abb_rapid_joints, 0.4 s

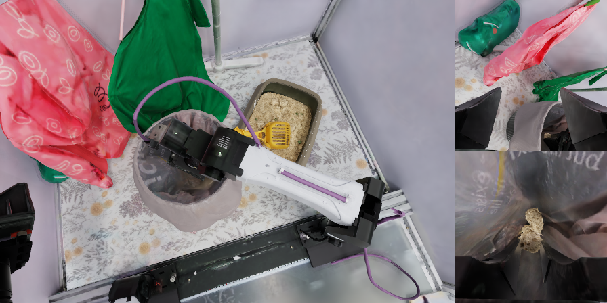R joints 49 113 111 -60 -2 -1, 287 49 194, 28 39 -88, 79 -61 -2, 27. L joints -5 49 82 -52 -24 -48, 241 334 415, 89 35 -30, 46 -65 61, 87. Camera 144 -1 767, 26 -7 -96, -27 -96 0
T_ROB_R: MoveAbsJ [49.5,113.2,110.9,-59.5,-2.5,-0.9], vmax, fine, tool0;
T_ROB_R: g_MoveTo 27.1;
T_ROB_L: MoveAbsJ [-5.3,49.5,82.0,-52.0,-24.1,-48.5], vmax, fine, tool0;
T_ROB_L: g_MoveTo 87.4;

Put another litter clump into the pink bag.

T_ROB_R: MoveAbsJ [50.0,114.1,109.6,-55.3,-0.8,0.1], vmax, fine, tool0;
T_ROB_R: g_MoveTo 20.8;
